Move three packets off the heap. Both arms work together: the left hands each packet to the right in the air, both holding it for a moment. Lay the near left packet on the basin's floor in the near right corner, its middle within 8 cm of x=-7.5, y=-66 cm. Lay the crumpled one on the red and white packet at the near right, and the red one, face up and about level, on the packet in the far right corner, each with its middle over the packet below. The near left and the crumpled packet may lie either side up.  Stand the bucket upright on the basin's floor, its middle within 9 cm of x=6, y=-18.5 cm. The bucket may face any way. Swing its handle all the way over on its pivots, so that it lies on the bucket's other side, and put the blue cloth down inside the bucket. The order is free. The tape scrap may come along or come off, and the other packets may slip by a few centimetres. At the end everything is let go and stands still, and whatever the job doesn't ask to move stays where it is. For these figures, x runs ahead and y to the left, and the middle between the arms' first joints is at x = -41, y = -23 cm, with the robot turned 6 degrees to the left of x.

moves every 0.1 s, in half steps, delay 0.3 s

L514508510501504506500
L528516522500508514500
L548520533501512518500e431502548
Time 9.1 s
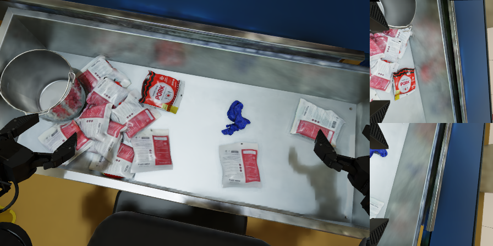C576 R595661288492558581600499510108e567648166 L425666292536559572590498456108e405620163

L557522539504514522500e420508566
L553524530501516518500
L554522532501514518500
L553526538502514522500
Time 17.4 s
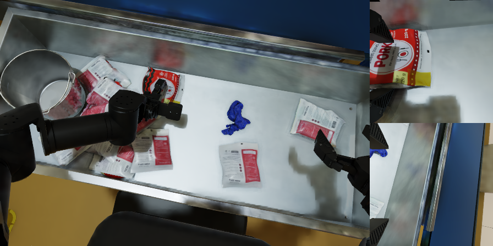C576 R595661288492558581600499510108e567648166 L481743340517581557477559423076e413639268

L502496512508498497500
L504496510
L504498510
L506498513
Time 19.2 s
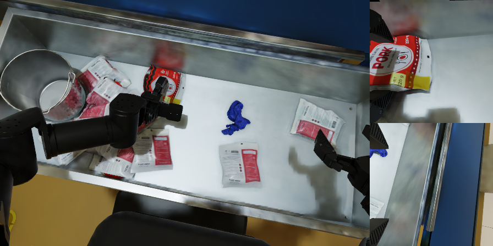C576 R595661288492558581600499510108e567648166 L482741342519575563479566428076e413640266

L497480505513498496500
L497476507517498495500
L499476504521500494500
L499482504515500495500
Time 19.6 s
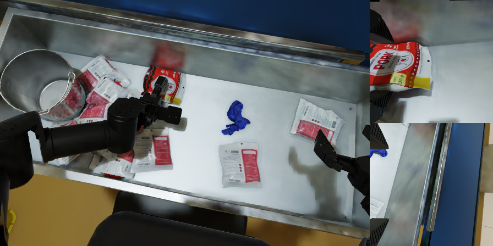C576 R595661288492558581600499510108e567648166 L482737343521568570481573435076e410641264

L497490509512500496500
L501490516513498496500
L502494522510498498492
L504496524502500500492
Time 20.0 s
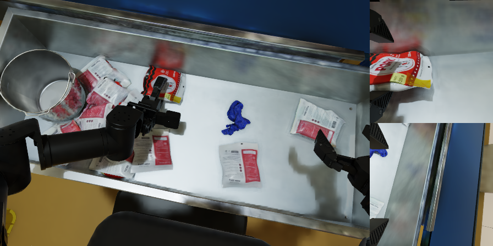C576 R595661288492558581600499510108e567648166 L483734343523559577483580443076e409642262

L503496520500500500493
L503494520500500500492
L503496516500500500494
L503494518
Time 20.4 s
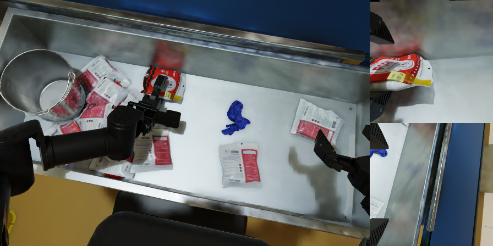C576 R595661288492558581600499510108e567648166 L483734346523557579484582446071e411643261

L505496515
L502496512
L501492506498500500475
L498492502496498501475
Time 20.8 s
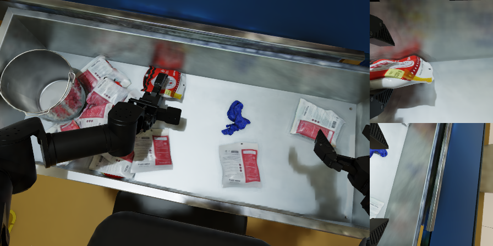C576 R595661288492558581600499510108e567648166 L483734348523557579483582445066e412643263

L499490506500498500460
L499492506502500500472
L499494506502500500482
L499494506502500500491
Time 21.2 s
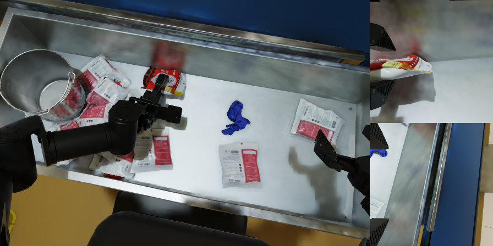C576 R595661288492558581600499510108e567648166 L484734348523559577483581443039e412642263

L499494506502500500493
L499494506502500500494
L499494506502500500494
L499494506502500500474
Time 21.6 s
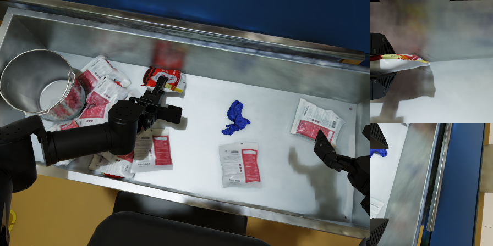C576 R595661288492558581600499510108e567648166 L484734348523559577483581443027e412642263

L499496506
L499496504500500500476
L499496504500500500477
L501498504500500500477
L501498504
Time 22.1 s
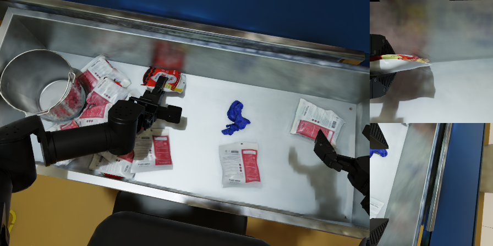C576 R595661288492558581600499510108e567648166 L484734348523559578483581444024e412642263

L501498504
L499498504
L499498504
L501498504
L501498504
L501498504
L501498504
L499498504
R492502501499502506500 L499470494
R484504503498504512500 L497442484
R485500505500502510500 L503444483
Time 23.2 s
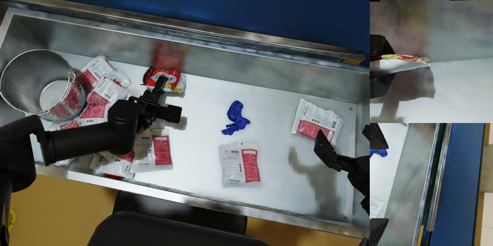C576 R595661288492558581600499510108e567648166 L484734348523559577483581443024e411642263

R485500505500502510500e506504509 L510448474
R480502503498502514500e504504512 L505444467
R490500500498504511500 L508450474
R488500502498504512495 L511468478496494487490
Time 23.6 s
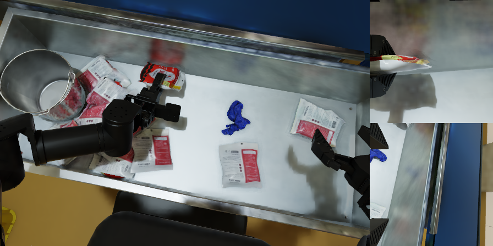C576 R593662289490558581599506508108e566649168 L482724347522558578483581444023e406639263

R480502503499504516495 L507478481490488475490
R479500506499504516494 L503482481489484469490
R479502506497506517500e496508523 L504480485489484467490
R479500506499506518500e497508521 L505484483488484465490
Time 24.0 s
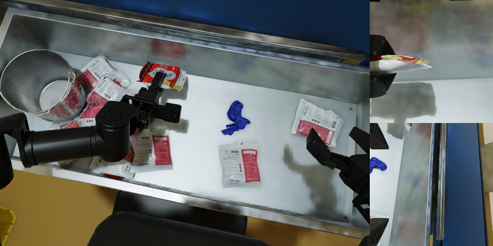C576 R589663289486559579599516506106e565650171 L483714343523558578490581443023e401637262

R484502503499506516500 L504482487488482465490
R482506503497506517500 L504484485486482466490
R479502506497504519500 L506482485488484465490
R479502506499504518495 L506482485489484467490
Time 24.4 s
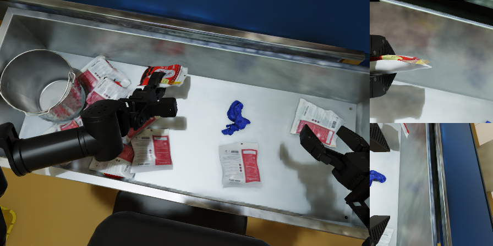C576 R584664289481558579596528502102e564652176 L484710341528557577516576437023e397639256

R486506500497506517495 L506482485489484467490
R486506500495506517494e523494494 L508480485488484465490e497520454
R488506500495506517500e516496499 L510482484488482465490e500522451
R486508502497506519500 L511486482486482466490
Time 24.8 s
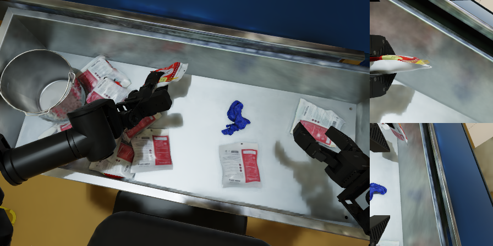C576 R579665290476557579591540499100e562654179 L484706340532556576541565435023e395641249

R482506503497506519500 L512482484488484465490
R478506504497506519500e494502503 L512480484490484465490
R482506503497506519500e498500498 L512484484488484465490
R478510502495504519495 L515486481488484465490
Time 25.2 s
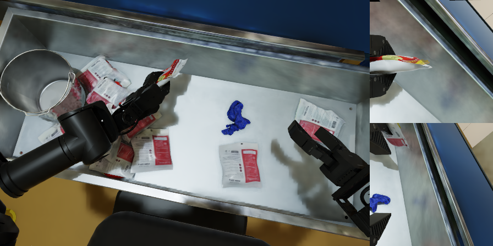C576 R575666290471556578586551494095e563654179 L486701338535554577562548438023e394644241

R476508502495504519495 L516482483488482465490
R476504504497504519494e503494481 L519484481488484465490
R478506504497504519500e514488463 L519484483488484465490
R475516496495504517500 L519486483486486466490e527522453
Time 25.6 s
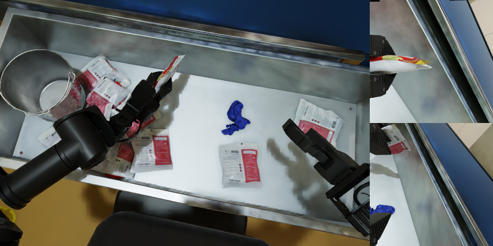C576 R570667291467554577577563489092e562654179 L488697336538550578580524445023e396647232

R473512498495504517500 L519486483484488466490e529520455
R474508502497504519500e509488470 L519486483478492467490
R476508502497504519500e520484462 L519486483474496468490
R473514494495502517494 L520484487474498468490
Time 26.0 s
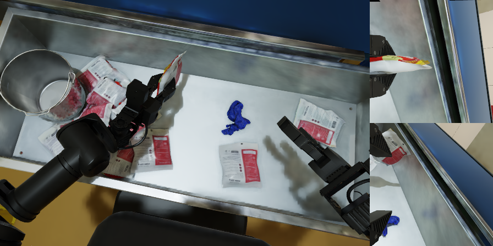C576 R566668291463551578569571486089e562653176 L490694334540548578588503453023e400650226

R471512499495502519494 L522484486475498470490
R474508502495504519494e510488476 L522486484475498470490
R476508502495506519500e519484469 L524484484476498467490
R473512496495502517500 L524486484474498468490
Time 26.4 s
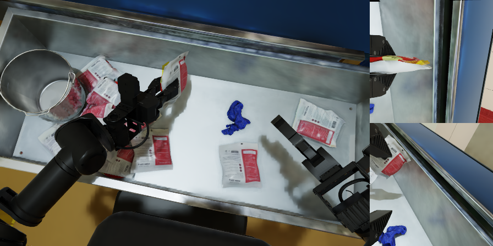C576 R561669292459548578559579483087e563651171 L494692331549552571587475458023e403652222

R471510497495502517500 L524488484475498470490
R476508500497504519500e511488478 L524488486475498470490
R474508502497506519500e518484473 L526488486475498470490
R473514496495504517494 L526488486475498470490e531512491
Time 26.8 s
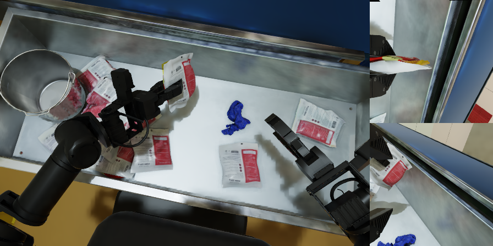C576 R556670293455544578547586478083e565649167 L498689328560552561579448468023e407654221

R471510497495502519494 L528486485474496468490e531512491
R476508500495504519494e514488486 L528486485474496468490
R476508502495504519500e523484480 L528490485475498470490
R471510497495502517500 L528490485475498470490
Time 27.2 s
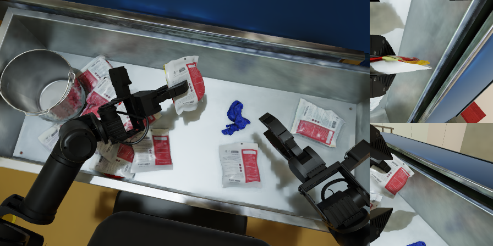C576 R552671293453540579536590476080e565647164 L502687326568550554568430479023e411656220

R473510498497504517500 L528488485474498468490
R474508502497504519500e514488486 L530488483474498468490
R476508502495504519500e526484486 L528488485475498470490e501500504
R473512496495502517494 L528486485474498468490e495498505
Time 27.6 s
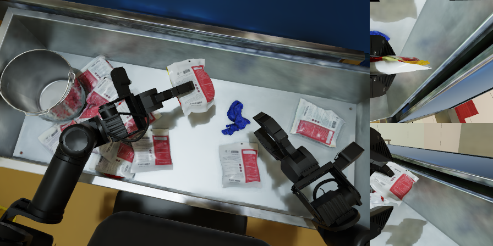C576 R547672293451536579523593472076e567646162 L507686323577544547552415494023e415657219

R471510499497504519494 L528490483475498470490
R476508500497504517494e511492492 L529490481477498471490
R480506501496504515500e525488492 L526490484480498475490
R483508497496500511500 L520492487482500479490e490498504
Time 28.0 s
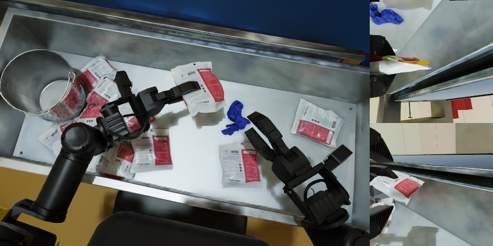C576 R542673294449530580508595470072e569644160 L512683321585534541531406514023e417658220

R488504498497500507500 L513494490490500487490e477494510
R494504499499502504500 L513494492494500491490
R490502500499502506500e518492497 L516490487492500485490
R490502500499502508500e524490496 L516490489489500484490
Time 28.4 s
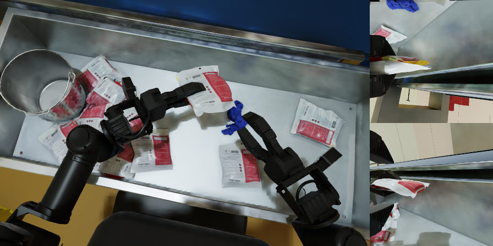C576 R539673294448528581501595468070e570643159 L515682319588528539519405524023e418658219

R488504498499500506500 L516492489490500485490e492498503
R488504498497500507500 L516490489490500485490e489498506
R492504499 L511492490492500491490
L507494493497500494490
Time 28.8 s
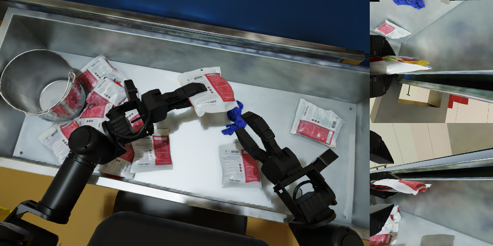C576 R537674295448526581496594467070e572642159 L517682318590523538511406531023e417658220

Re512496500 L505494495
Re512496500 L505494495
L505496495
L505494495
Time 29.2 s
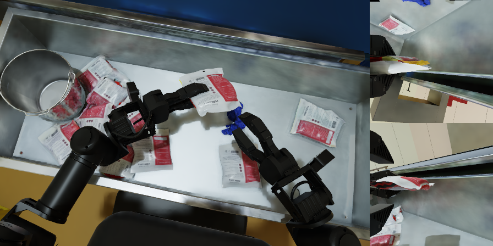C576 R537674294447525581494594466070e572642159 L518681318590522537509406533023e416658221

L503496495
L504496497
L504498497
hold
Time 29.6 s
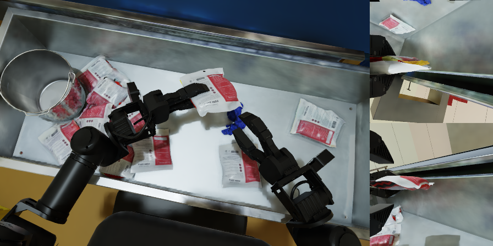C576 R537674295447526581494594466070e573642159 L518681318590521537508406534023e416658221

hold
hold
R486508525
R473514545
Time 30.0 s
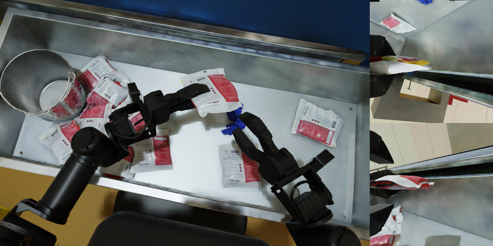C576 R536674294447526581494594466070e573643160 L519681317591520537507406534023e416658221

R473510543
R478506536502500502490
R481508531500500500490e509512529
R482508529500500500492e515508528
R485506521
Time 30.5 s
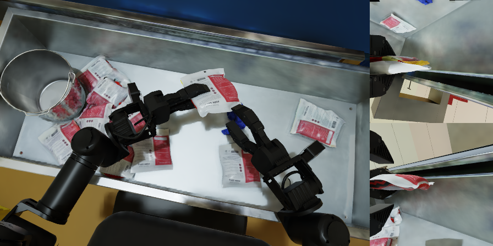C576 R532676301447525581494594466069e572646165 L519681317591520537507406534023e416658221

R490506516500500500483
R492504515500500500484
R492504513500500500488
R494504513500500500495e510502515
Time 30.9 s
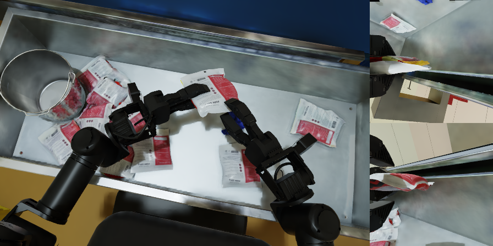C576 R529678306447525581493594467058e573648169 L519681317591520537507406534023e416658221

R494506513e514500514
R492504513
R493502509
R499502506500500498460
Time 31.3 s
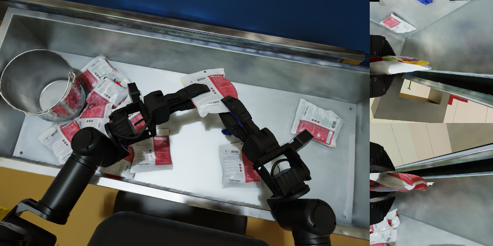C576 R528679308447525581493594466044e573649172 L519681317591520537507406534022e416658221

R500504502500502498460
R500502502500502500466
R500504500500500500481
R500504500500500500481
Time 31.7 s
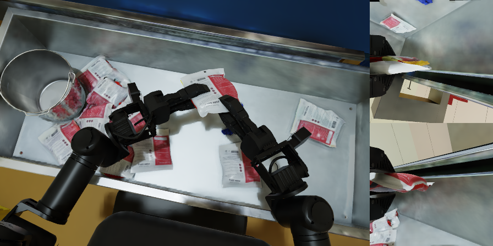C576 R527678310447525581493594467020e574649173 L519681317590521537507406534022e416658221

R500504500500500500481
hold
hold
hold
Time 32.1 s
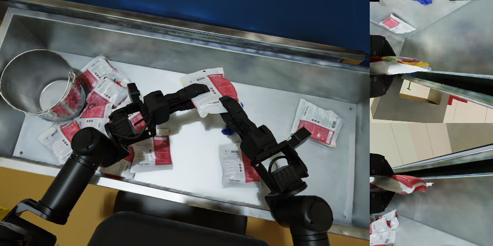C576 R527678310448525582493594467020e574649173 L519681317590521537507406534022e416658220

hold
L500496500500500500509
hold
L500498500500500500519
L498498498500500498519
L496500499500500500535e481494507
Re514496502 L494504501500500502526e479494509
R517490477e523484478 L483504497500500502525
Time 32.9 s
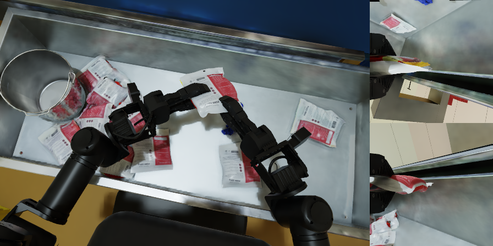C576 R527679310448524582493594467020e574649173 L519680317591520537507406534031e416657221

R533478456 L470506493498498502515
R541484451499498496490 L451508488499498504508
R544492460498496490490 L443506483
R541498477498490478490 L438504482
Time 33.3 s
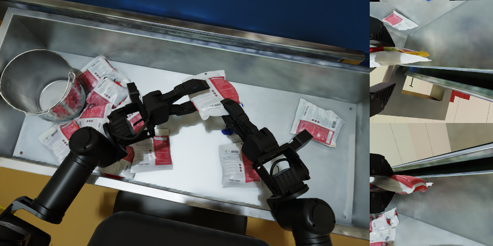C576 R530678305448525581493594466020e577646170 L517678316591518537505406533067e412656220

R535502488497486468490 L438504482
R536504498497484466490 L439504484
R537502504498484466490 L437506486
R540506508498484464490 L433504489497492507500
